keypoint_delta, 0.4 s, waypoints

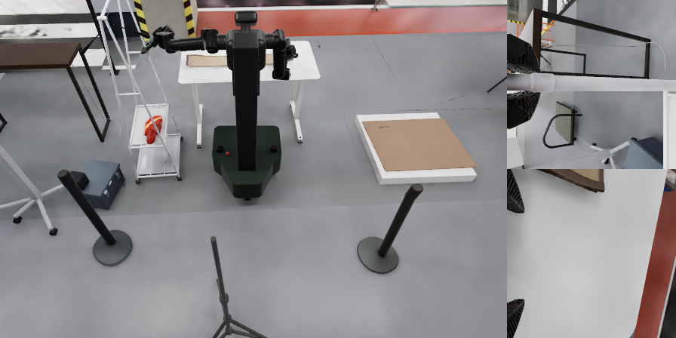R 330 1695 2645, 8 69 72, 97 -21 9, 95. L -875 1502 2431, -80 60 -8, 10 0 -100, 17. Camera 1717, 1 77 63, 100 -1 0

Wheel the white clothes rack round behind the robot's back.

L500499346502499495501500461
